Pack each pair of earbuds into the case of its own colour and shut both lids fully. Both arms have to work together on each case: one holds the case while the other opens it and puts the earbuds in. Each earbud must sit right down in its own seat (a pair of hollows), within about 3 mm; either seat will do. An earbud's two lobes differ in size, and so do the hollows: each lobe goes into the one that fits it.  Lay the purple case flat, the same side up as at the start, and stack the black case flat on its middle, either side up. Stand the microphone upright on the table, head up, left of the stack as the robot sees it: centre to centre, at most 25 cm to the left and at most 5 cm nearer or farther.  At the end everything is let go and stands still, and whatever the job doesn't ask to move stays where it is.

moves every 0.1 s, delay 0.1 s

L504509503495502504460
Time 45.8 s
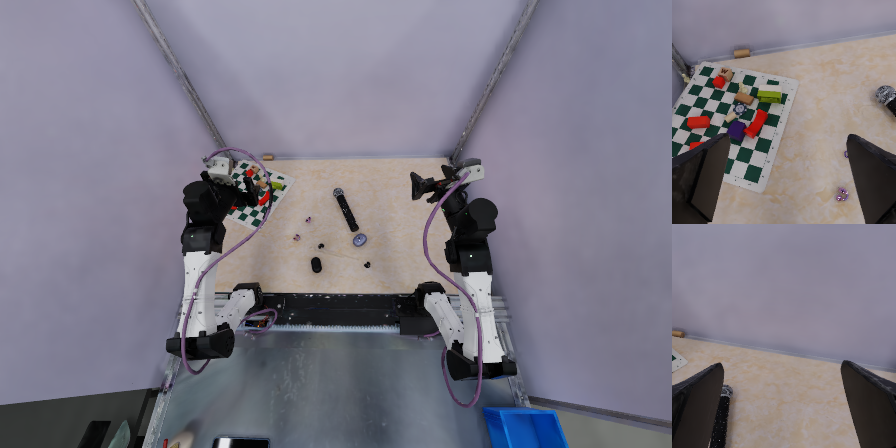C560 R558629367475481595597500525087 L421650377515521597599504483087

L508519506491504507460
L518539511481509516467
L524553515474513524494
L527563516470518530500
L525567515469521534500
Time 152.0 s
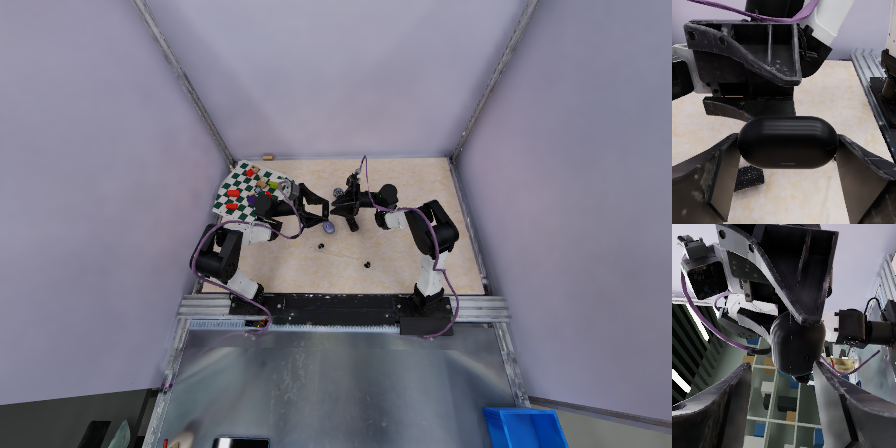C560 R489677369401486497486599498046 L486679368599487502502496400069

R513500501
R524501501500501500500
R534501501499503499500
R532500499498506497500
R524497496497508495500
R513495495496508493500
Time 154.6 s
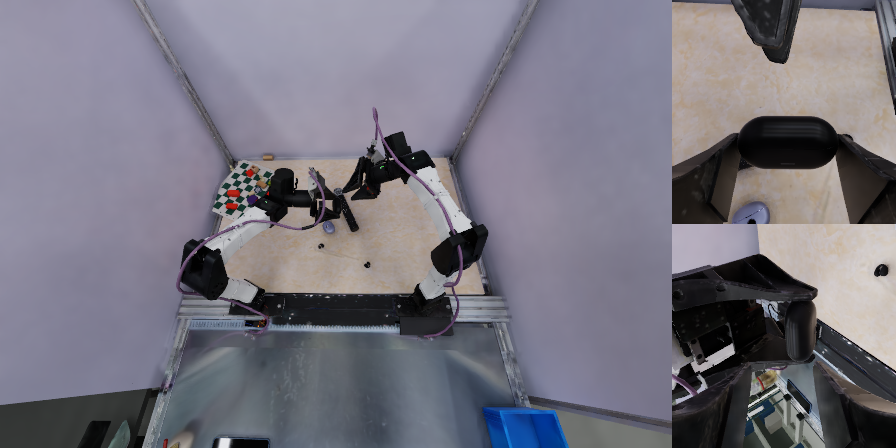C560 R503662372421560515560580500046 L497675369597522507507499400069

R504529486488489481500 L501522497495505519490
R502531485488492485500 L498520495495504514490
R499527489490495489500 L497514496496504509490
R496523495493497493500 L499509497497503505490
R494521498494498495500 L500505499497503502490
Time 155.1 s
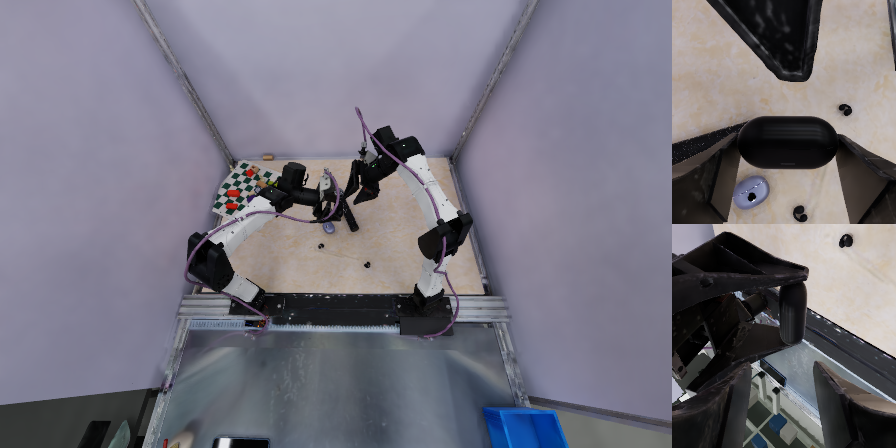C560 R504666369432573502573568502046 L497680368592539503504498400069

R494519500495499497500 L502502501498502501490
R494519501494499497500 L503501501498502500490
R495518502494500498500 L503500501
R495518502494500498500
R495518502494500498500 L501498498
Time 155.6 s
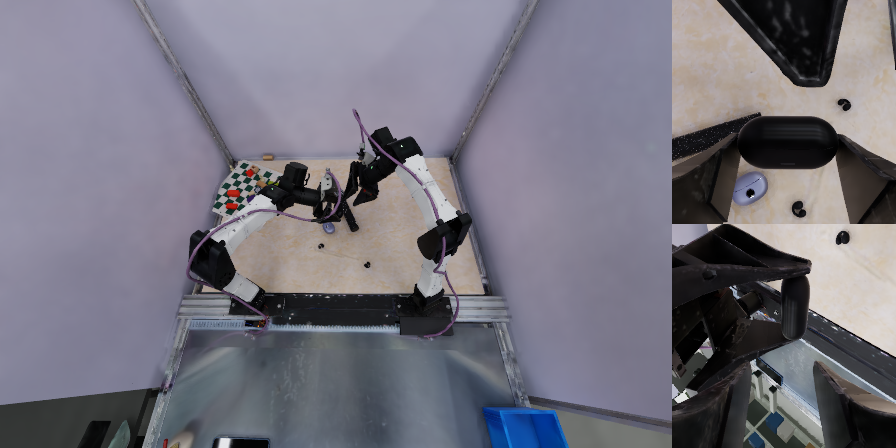C560 R504667368433574502574567503046 L497681368591541502504497400069

R495518502494500498500 L501497497
R496516502495500498500 L501497497
R497511503496500499500 L501498498
R498504502 L501498498
hold
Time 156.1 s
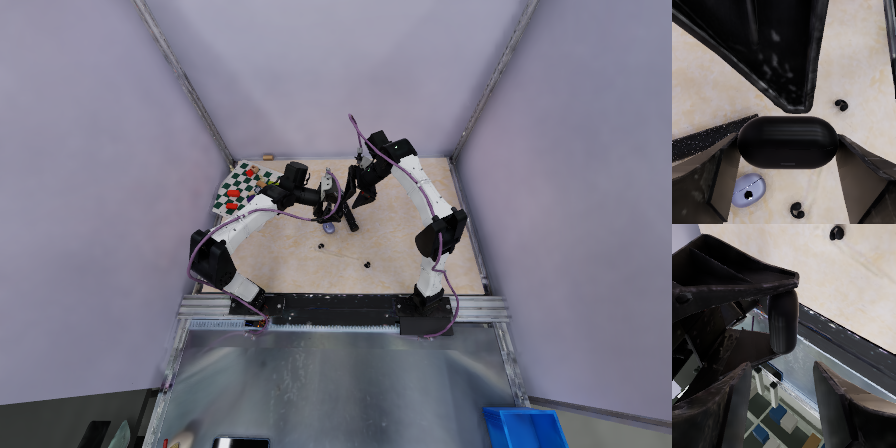C560 R503672368435576498576565500046 L498681368591541500502496400069

R500497499
R500496499
R500496499
R500497499
R500497499
R500497499
R500497499
R500497499
R500497499
R496501499501499500500
R493506499
R493506499
R492509500
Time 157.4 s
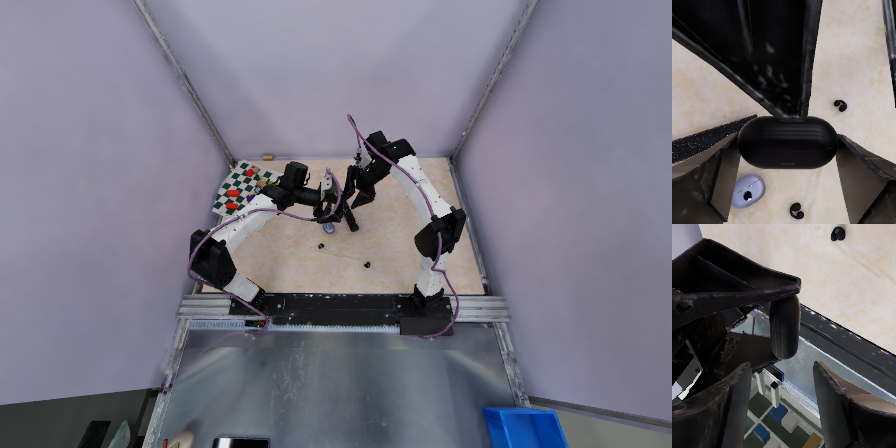C560 R501673368434575497575566500046 L498681367591541500502496400069

R494510500501499499500
R494511501
R494511500
R494511501
R495511501
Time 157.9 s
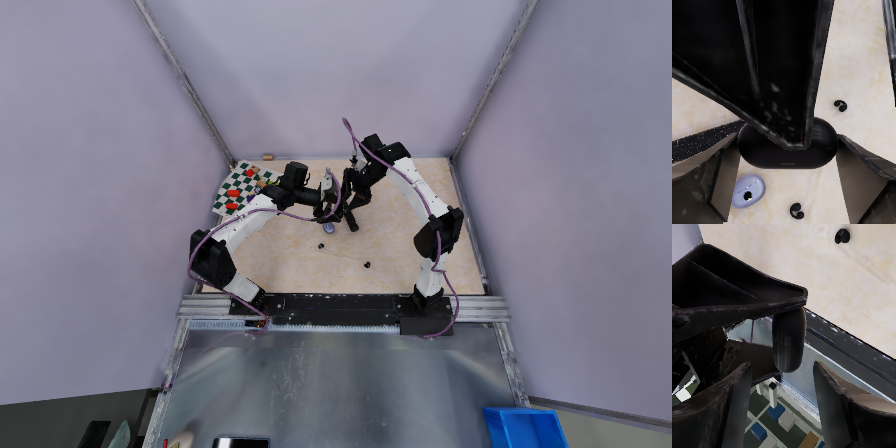C560 R499675368434575496575566501046 L498681367591540500502496400069

R495511502
R497509502
R499507502
R500505502
R501505501
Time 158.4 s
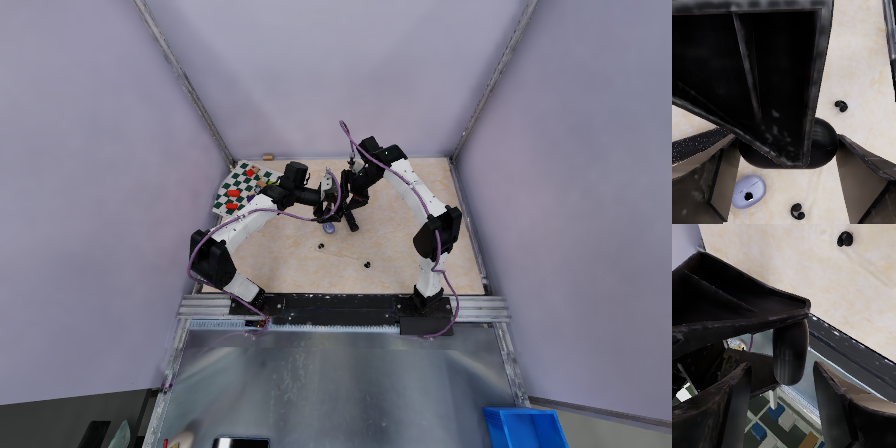C560 R497676368434575496575567502046 L498680368592540500502496400069

R501505501
R501505501
R502505500
R502503501
hold
